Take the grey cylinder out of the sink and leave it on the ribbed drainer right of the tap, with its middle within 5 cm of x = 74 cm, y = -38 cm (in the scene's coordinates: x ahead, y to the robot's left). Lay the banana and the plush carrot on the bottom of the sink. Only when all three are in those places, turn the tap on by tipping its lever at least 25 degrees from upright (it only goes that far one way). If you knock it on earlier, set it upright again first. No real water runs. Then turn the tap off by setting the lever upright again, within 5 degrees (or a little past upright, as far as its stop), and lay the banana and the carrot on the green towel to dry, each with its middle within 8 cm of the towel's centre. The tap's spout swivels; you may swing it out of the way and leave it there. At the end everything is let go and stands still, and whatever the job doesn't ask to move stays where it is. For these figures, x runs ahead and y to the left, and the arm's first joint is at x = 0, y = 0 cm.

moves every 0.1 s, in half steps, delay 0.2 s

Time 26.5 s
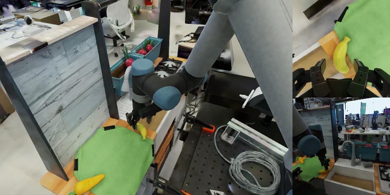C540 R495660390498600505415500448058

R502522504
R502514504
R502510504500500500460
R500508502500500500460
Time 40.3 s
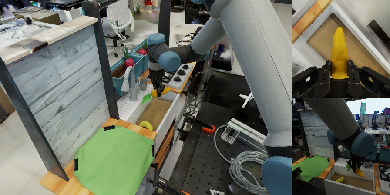C540 R515659446506600502535500406025

R517640512
R513610507
R511586505
R508556503
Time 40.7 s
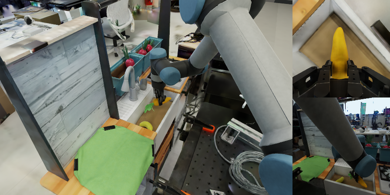C540 R518679449506600503534500406025

R506534503
R506518503
R506510503
R504504504
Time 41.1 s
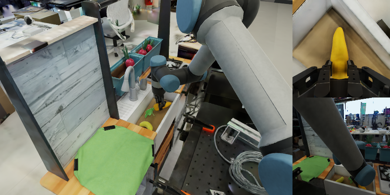C540 R518685449506600503534500406025

R504502502
hold
hold
hold
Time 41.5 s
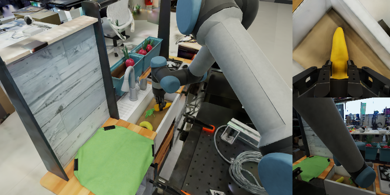C540 R519687450506600503534500406025

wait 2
R498498498498500500528
R498496498498500500528
R498496498500500500528
R498496500500500500528
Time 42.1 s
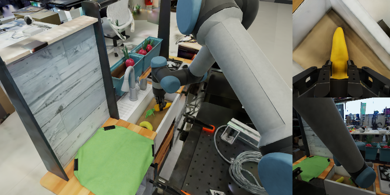C540 R519687450506600502534500406025

R498494502500500500526
R498494502500500500512
R496482502
R496468502
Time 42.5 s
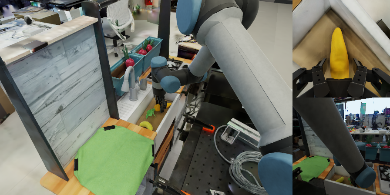C540 R519687449507600502534500406053

R494428501
R492394497
R487356495500502502500
R485330494498504504500
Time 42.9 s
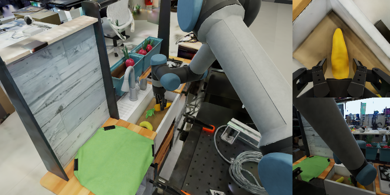C540 R519683450507600502534500406053

R477332497496512515500
R470342499493522525500
R457368507489538544493
R449390512487550560493
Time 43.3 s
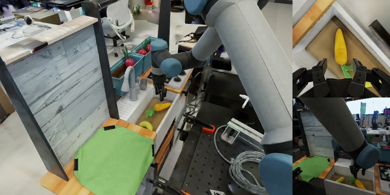C540 R517664450504600501532500405053

R440408519488562576489
R434418524492570585489
R433424528498574589489
R433426530504574590492
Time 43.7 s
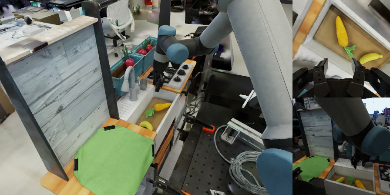C540 R511650451482598498513500401047

R439434529509568583492
R443442527513560575493
R440472525511548559494
R434500526509538547500
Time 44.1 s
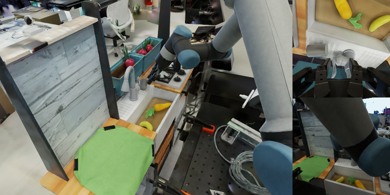C540 R502640455446583513479501402038

R432532524506524532500
R430554524504516520500
R440556521501508510500
R449554516501504506500
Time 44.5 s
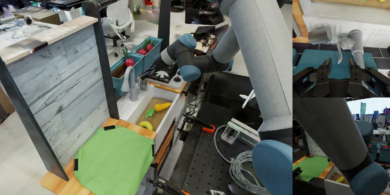C540 R495639458435572524465500406034

R465540510500502502493
R478530504500500500493
R488522501500500500487
R494516499500500500487
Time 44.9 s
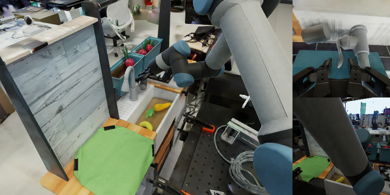C540 R489644461433569526463499407034

R498514496500500500484
R498512496500500500488
R498510496500500500486
R500508498500500500489
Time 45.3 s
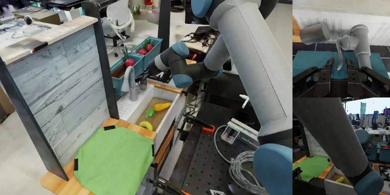C540 R488645461433569527463500407022

R500506498500500500483
R500502500500500500486
R500502498498500500488
R500502498498500500488
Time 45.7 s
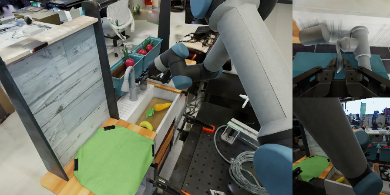C540 R488646461433569527463500407012

R500502498498500500488
hold
R502502498
R504502496
R509502493
R515502490
R521504486
R526506483
R528508483
R530510480
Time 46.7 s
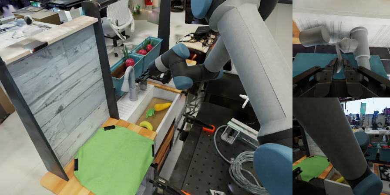C540 R489646460433569527463500407012

R528512483
R528514483
R522512485
R519510488
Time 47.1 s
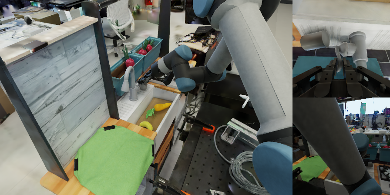C540 R492647459433569527463500407011

R513506490
R509504493
R506502495
R506502495
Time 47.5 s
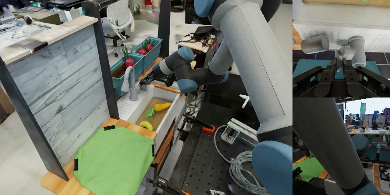C540 R494648457433569527463500407011

R504500496
R504500496
R504500496
R504500498
R504500496500500500514
R504500496500500500513
R513500492500500500513
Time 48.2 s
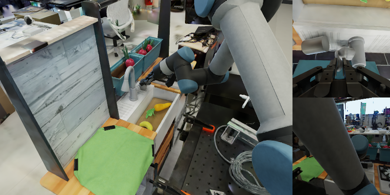C540 R494649457433569527462500407011

R523502487498500500513
R532502482498502500511
R542500481
R539496486
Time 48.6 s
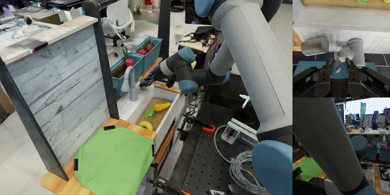C540 R495650456433569527462499407024

R531492490
R520490496502502500476
R512488501502502500476
R503482506502502500476
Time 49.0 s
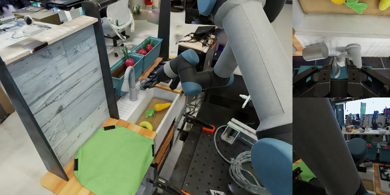C540 R499651454433570527462499408024

R497478510
R488470515502500500484
R480466518
R470464521
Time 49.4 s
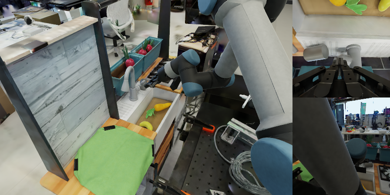C540 R499650454434570527461499408001

R466464524
R466468524
R470472521
R476478519
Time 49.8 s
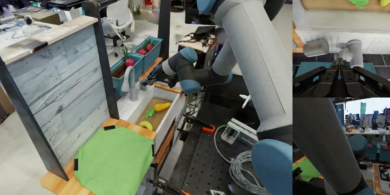C540 R496648456434570527461499408001

R483482514
R489484511
R495488507
R496490504
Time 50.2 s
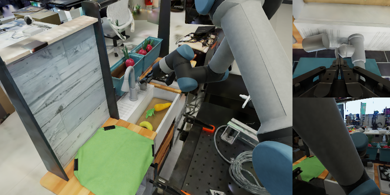C540 R493646458434570527461499408001

R498490502
R500492502
R500492502
R500492502
R500492502
R500494502
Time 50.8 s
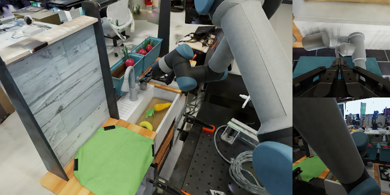C540 R493646458434570527461499408001

hold
hold
hold
hold
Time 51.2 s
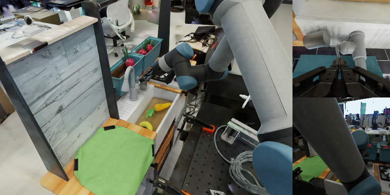C540 R493645458434570528461500408001

hold
R511496495500500500514
R523488489
R540482481498496496513
R556478476497492492513
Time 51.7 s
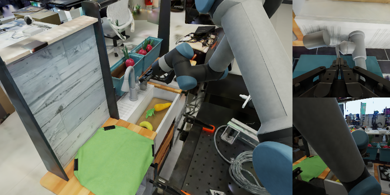C540 R493645458434570527461500408001

R560498475492480479515
R560518475488470465508
R560546477486454445520
R564568477484440429521
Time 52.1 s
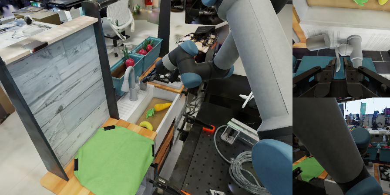C540 R498643456435572524465500406014

R568580478489430419528
R570586476492424410524
R568584476498424412528
R564580479502426413522
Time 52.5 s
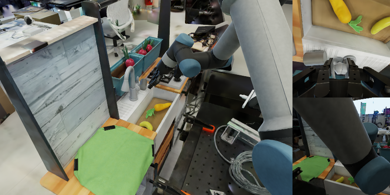C540 R507652453458590505490501401034

R556574482505436423521
R549566484508444433516
R537554488508456449513
R527542491508468463508
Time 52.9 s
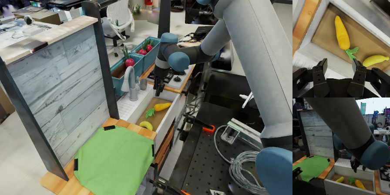C540 R514661450491600499519501402056

R517530494505478477505
R509520495502488486500
R506514497501494494500
R502512498
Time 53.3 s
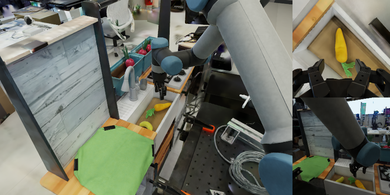C540 R517664450504600502531500405064

R500510498
R500510498
R500506498
hold
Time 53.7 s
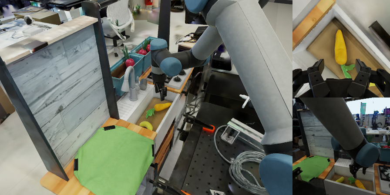C540 R518665449506600502533500406064

hold
hold
hold
hold
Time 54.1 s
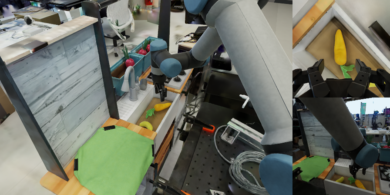C540 R518666449507600502533500406064

R500512500500496500500
R500526500500492500500
R502560500500488500500
R504590502500484500500
R506606501500488500500
R506610503500492500500
R508594503
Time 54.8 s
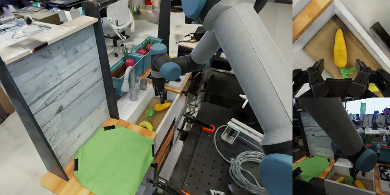C540 R518674449506600503538500407064

R506574503
R506550503
R504530502
R504516502
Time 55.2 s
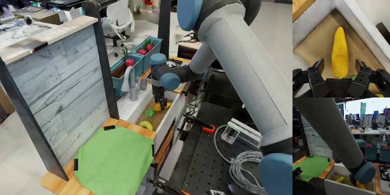C540 R518683449506600503539500408064

R504508502
R504506502500500500460
R504504502500500500460
R504502502500500500460
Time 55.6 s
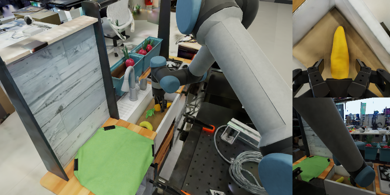C540 R519686449506600503539500408064

hold
R502500502500500500460
R500500500500500500460
R500500500500500500471
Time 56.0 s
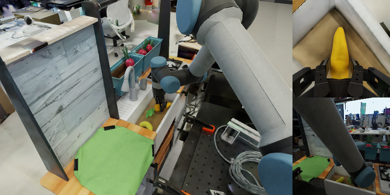C540 R519687450506600503540500408035

R500500500500500500474
R500500500500500500474
R498484500500500500474
R498470498
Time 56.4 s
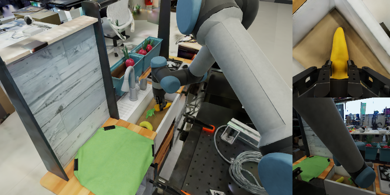C540 R519687450506600503540500408026

R494426499
R492386497
R487344495
R483314492
R472316469
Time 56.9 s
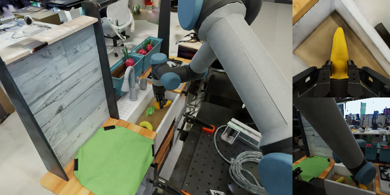C540 R519680449506600503539500408026

R464328448500502502490
R445368408498506502490
R429404373498510504490
R415438341498512504490
